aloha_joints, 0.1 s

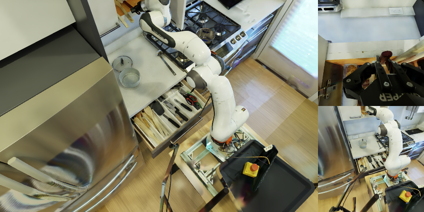R joints 1 34 -2 -54 11 142 -7, 896 21 565, 79 9 -60, -7 100 7, 20. Camera -130 579 1431, 38 -27 -89, -60 -80 -1
[0.022, 0.600, -0.032, -0.951, 0.189, 2.472, -0.119, 0.22]

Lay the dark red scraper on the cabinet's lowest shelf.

[0.024, 0.609, -0.039, -0.955, 0.184, 2.503, -0.108, 0.00]
